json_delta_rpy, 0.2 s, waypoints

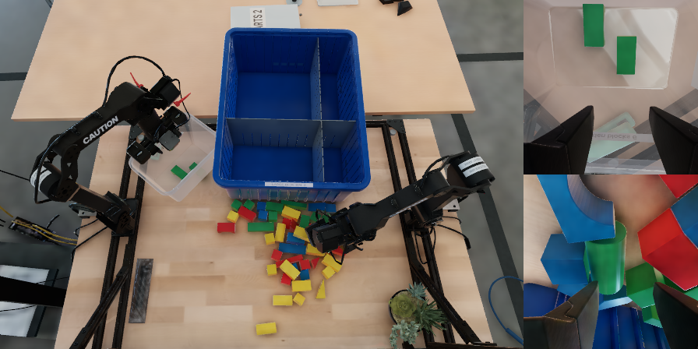R -2 -179 47, 41 20 -89, -42 91 0, 36. L 202 313 175, 4 -3 -100, -77 63 -5, 39. Camera -304 22 1037, 42 0 -91, -2 -100 -1

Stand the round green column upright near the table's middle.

{"right": {"position": {"x": 2.0, "y": -2.0, "z": -5.7}, "rotation": {"roll": -0.2, "pitch": -0.1, "yaw": 0.5}, "grip": 0.44}, "left": {"position": {"x": -0.1, "y": 0.2, "z": 0.0}, "rotation": {"roll": 0.0, "pitch": -0.1, "yaw": 0.1}, "grip": 0.48}}
